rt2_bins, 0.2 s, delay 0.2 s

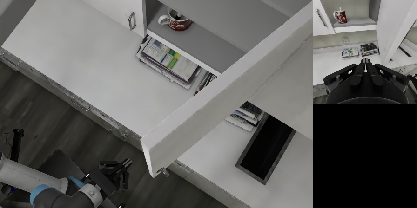R 366 -46 558, 85 -2 -53, -2 -100 -1, 1. Camera 360 -188 1927, 16 15 -98, 68 -73 0

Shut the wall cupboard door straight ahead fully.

0 123 93 116 128 129 141 255
